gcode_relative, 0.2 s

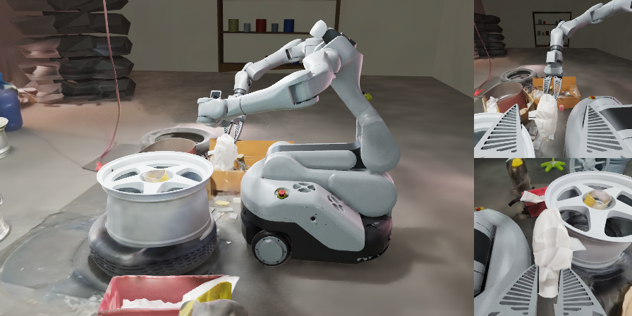R 421 -122 460, 10 63 -77, 98 -21 -4, 38. L 411 109 615, 0 -93 -37, -100 0 0, 118. Camera 109 1775 1073, 14 -93 -34, -99 -15 0

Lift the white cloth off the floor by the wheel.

T1 G91 G1 X-0.2 Y5.4 Z10.7 A1.4 B-0.7 C1.1 S28.3
T2 G91 G1 X0.0 Y0.0 Z0.0 A0.0 B0.0 C0.0 S119.7
